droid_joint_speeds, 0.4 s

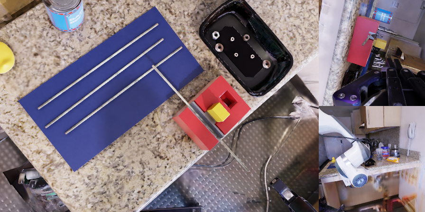R joints -33 -5 -33 -153 71 88 -77, 357 -159 104, 74 66 -11, -11 28 95, 6. Camera 455 200 708, 10 -19 -98, -2 -98 19

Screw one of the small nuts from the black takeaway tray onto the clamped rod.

[-0.13, 0.21, -0.05, 0.04, -0.11, -0.22, -0.11, 1.00]
